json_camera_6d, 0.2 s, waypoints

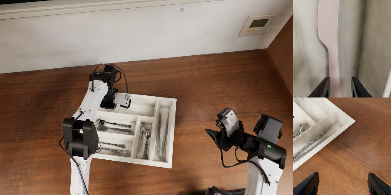R 252 111 725, -48 -23 85, 78 -56 28, 56. L -170 42 964, 1 47 88, -12 88 -47, 25. Camera 917, -2 -45 -89
{"right": {"position": [0.252, 0.111, 0.725], "rotation": [-0.410, -0.794, -0.448, 0.778, -0.561, 0.282], "gripper": 0.056}, "left": {"position": [-0.170, 0.042, 0.964], "rotation": [0.993, 0.102, -0.064, -0.120, 0.877, -0.466], "gripper": 0.025}}

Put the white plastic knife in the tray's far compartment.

{"right": {"position": [0.252, 0.111, 0.725], "rotation": [-0.410, -0.794, -0.448, 0.778, -0.561, 0.282], "gripper": 0.057}, "left": {"position": [-0.174, 0.009, 0.895], "rotation": [0.990, -0.091, -0.103, 0.052, 0.942, -0.331], "gripper": 0.025}}
